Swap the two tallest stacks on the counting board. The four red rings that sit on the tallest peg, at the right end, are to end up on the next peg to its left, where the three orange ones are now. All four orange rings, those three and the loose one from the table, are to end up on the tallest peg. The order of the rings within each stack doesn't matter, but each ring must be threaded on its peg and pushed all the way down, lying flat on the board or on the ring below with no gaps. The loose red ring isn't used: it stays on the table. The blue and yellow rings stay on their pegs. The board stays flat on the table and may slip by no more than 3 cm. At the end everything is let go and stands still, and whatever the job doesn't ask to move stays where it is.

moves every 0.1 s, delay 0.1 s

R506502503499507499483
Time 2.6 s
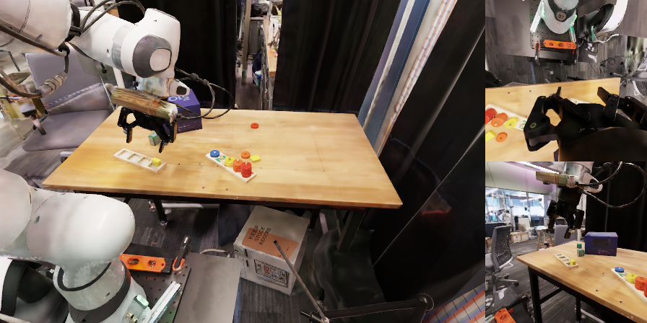C538 R426605400469594484405470510082e419508298

R512504505498515499483
R518506508497522498486
R522507509496527498495
R523507510496529498500
R523507511496530498500
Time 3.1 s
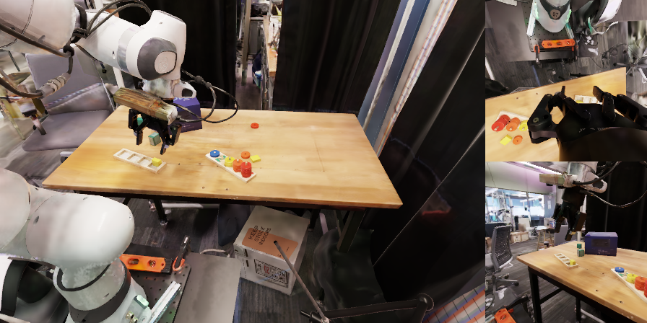C538 R431607403469594488409474532065e418508299

R523507511495530498500
R522507511495531498500
R522507512495531498500
R522507513496530498500
R522507513496530498500
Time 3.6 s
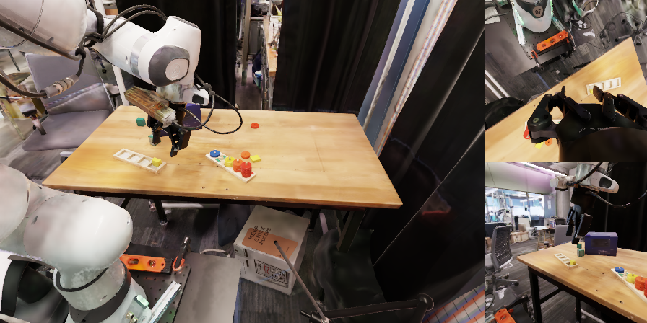C538 R440610406469595495426479563065e417507302

R522506513495530498500
R523506512495531498500
R523506513495531498500
R523505514495530498500
R523505514495530498500
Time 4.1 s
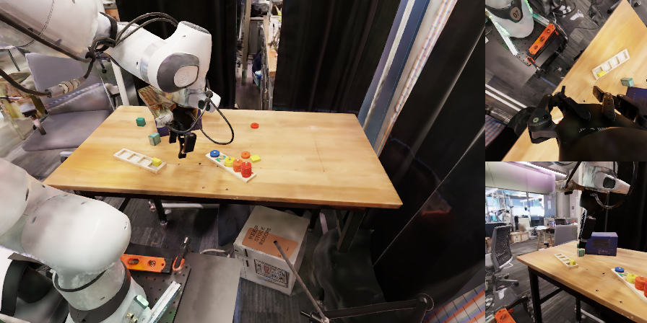C538 R448613409471596501453485587065e416506306

R523505514495530498500
R524505515495530498500
R524505515495530498500
R524505515495530498500
R525505514495530498500
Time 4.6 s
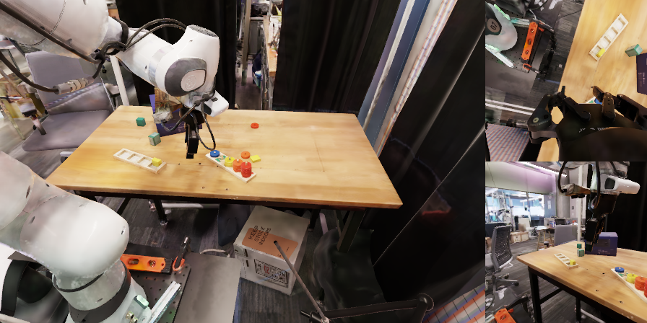C538 R456615413476597506486490598065e417506311

R525505514495531498500
R526506514495530498500
R526506514495530497500
R526506513494530497500
R527506513494530497500
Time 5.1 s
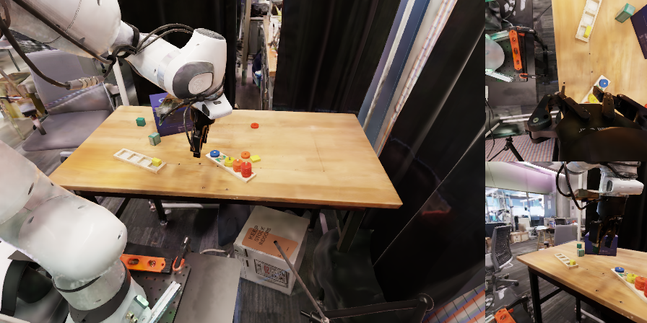C538 R464617417481598510522495597065e418505317

R528506512494530497500
R529506512494529497500
R529507512494529496500
R528508512494529496500
R527508512494529496500
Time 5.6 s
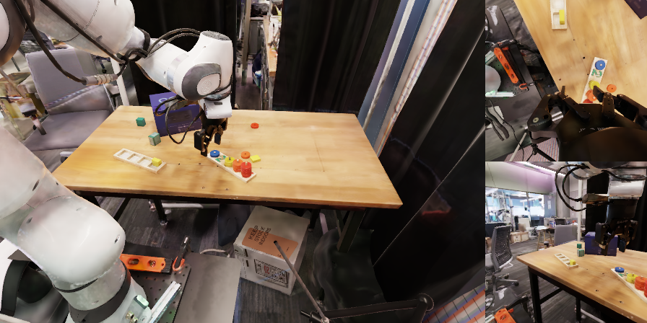C538 R472620420487599510555499584065e420505323

R527509512494530497500
R528510512494529497500
R529511512494529497500
R531513513494529497500
R531514514495528497500
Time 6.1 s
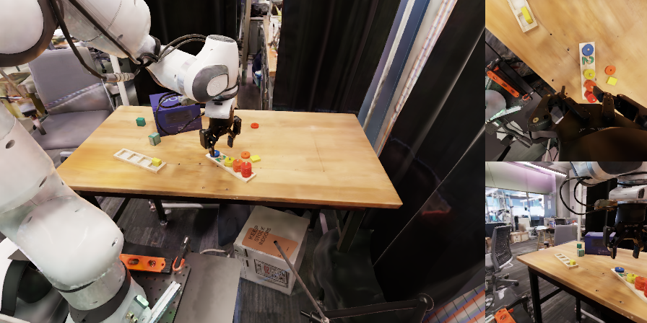C538 R480624423493600507581501559065e424506329

R525511512496521497500
R522510511496519498500
R520509510496517498500
R519508510497516498500
R518507509497514498500
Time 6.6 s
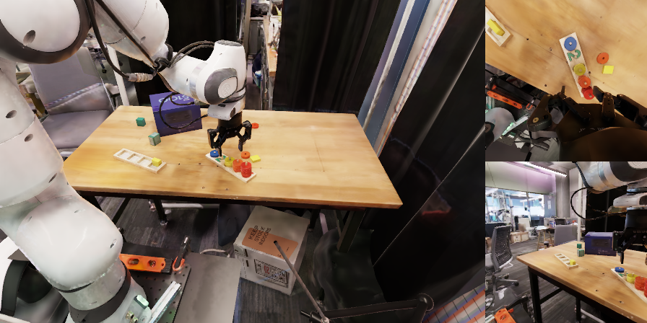C538 R486628426497600504592501538065e429507336

R515505507498510498500
R514504506498509498500
R513504506498509498500
R514504506498509498500
R514505506498510498500
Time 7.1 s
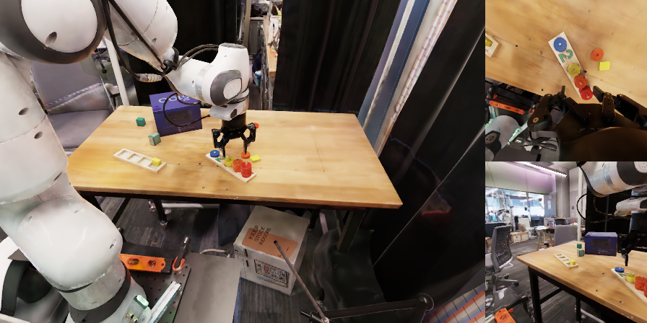C538 R489630427498600503596501528065e431508339

R513504505498508498500
R511502504498505499500
R509501503499503499500
R508499502
R507499501
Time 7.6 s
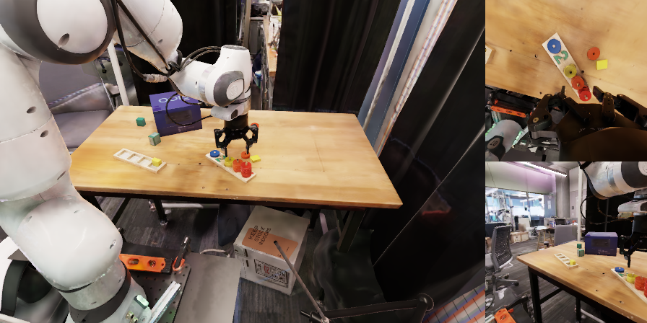C538 R491631428499600502597501523065e433509341

R507499501
R506499501
R503500501
hold
hold
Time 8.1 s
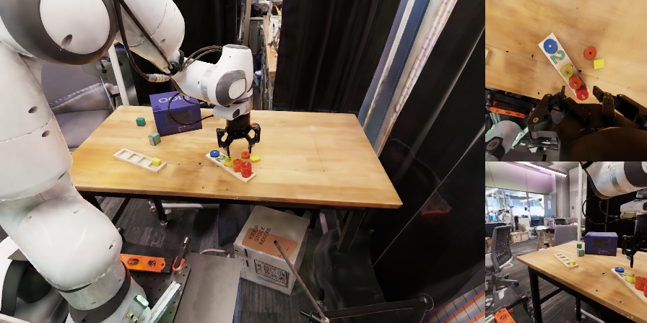C538 R493631428500600502598500521065e433509341

hold
hold
hold
hold
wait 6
R498506500500498500500
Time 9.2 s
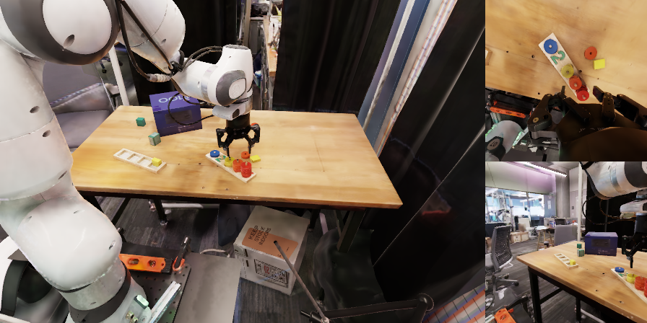C538 R492631428499600501598500521065e434509342

R496513500500497500500
R496521500
R497528499
R499525500
R500524501
R501521502502498499500
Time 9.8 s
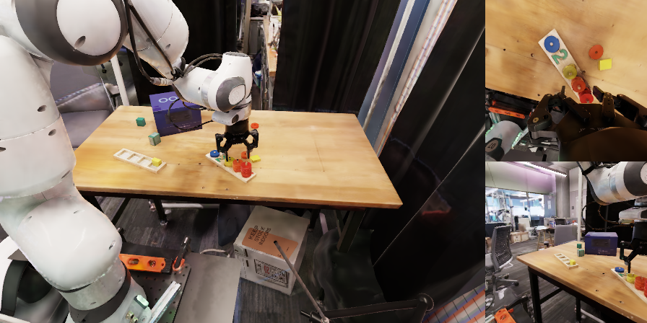C538 R491637428498600499597502522065e435510344

R501519502502498498500
R501518502502498498500
R501514501503499499500
R500513501503499499500
R500513501503499499500
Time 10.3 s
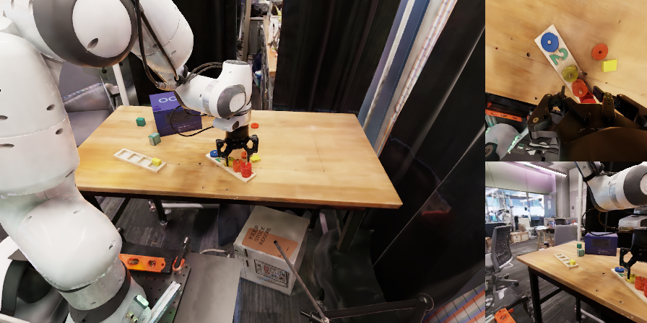C538 R491642428499600499597502523065e437512347

R500514501
R500514501
R501512501
R501509501
R501507501
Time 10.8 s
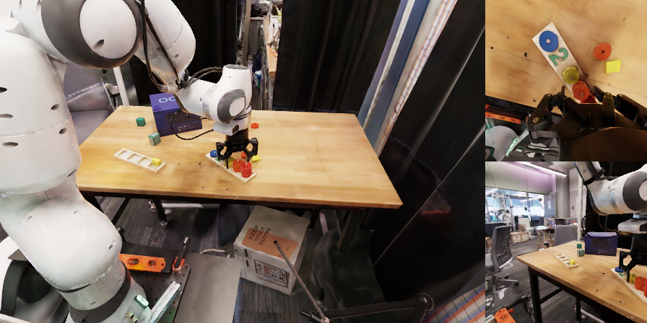C538 R491645428499600499597502523065e438512348

R501505501
R501505501
R500504500
R500503499
hold
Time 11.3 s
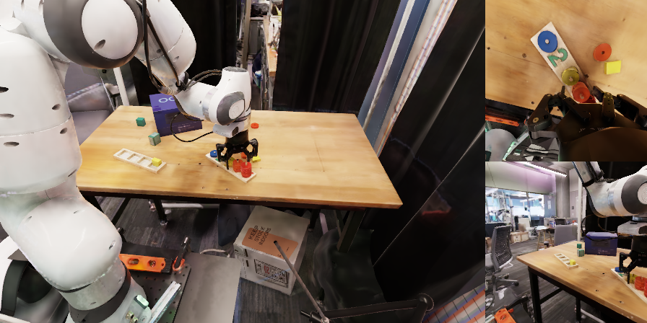C538 R491646428500600501597500523065e438512348

hold
hold
R498499502
R498499502
R498499501
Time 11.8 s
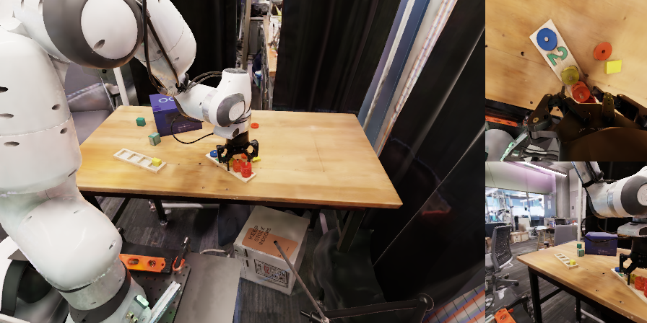C538 R492646428500600502597500524065e438512348

hold
hold
R500499500500500500460
R500500500500500500460
R500500500500500500460
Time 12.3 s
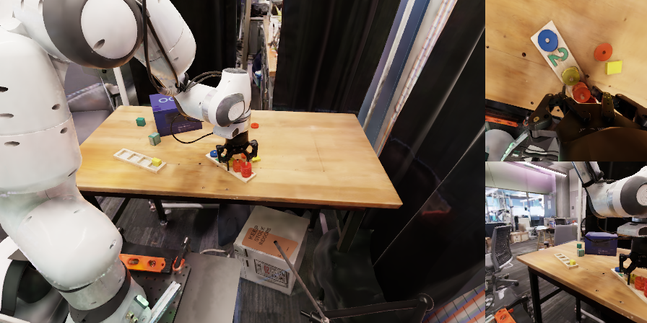C538 R491646428499600502597500524053e438512348

R500500500500500500460
R500500500500500500460
R499501499499500500463
R499501499499500500463
R499501499499500500463
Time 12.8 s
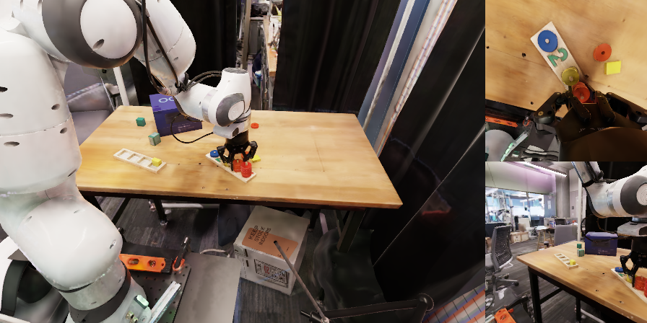C538 R491646428500600502597500524036e437512348

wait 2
R499493499
R497485498
R497474498
R498464498
R499457499
R500455499
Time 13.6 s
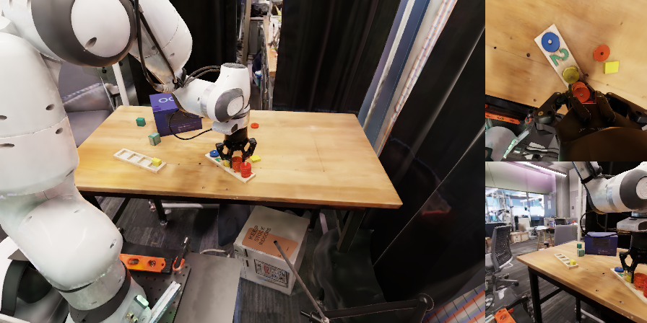C538 R491640428500600502597500525036e436511346

R502461504
R505467509
R507477515500492500490
R509485519499484501490
R510491523499477501490
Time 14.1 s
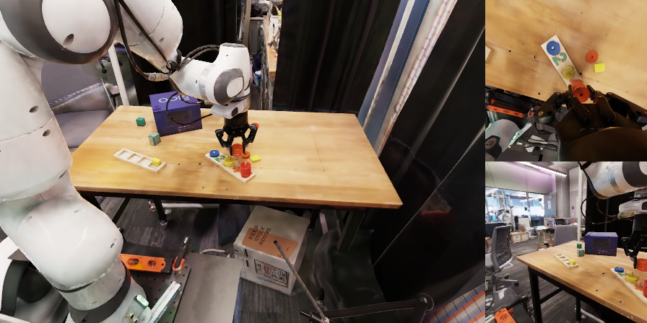C538 R491629431500600502595499530036e433509343

R513495527499474501490
R515499532499473501490
R516500535499472501490
R515502535498472501490
R514504534498472501490
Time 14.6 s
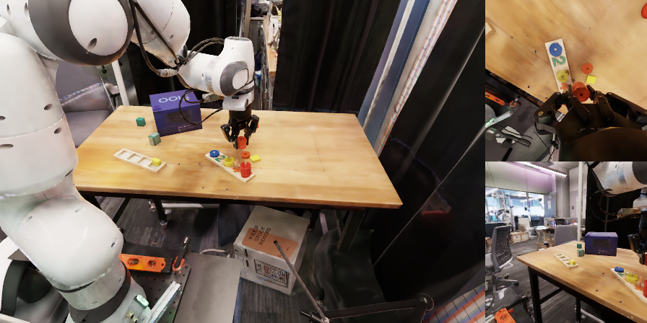C538 R495628440500600502580499560036e436512348

R512507531498474501490
R512510528499476501490
R510514522499484500490
R509516517499490500490
R508515513499495500490
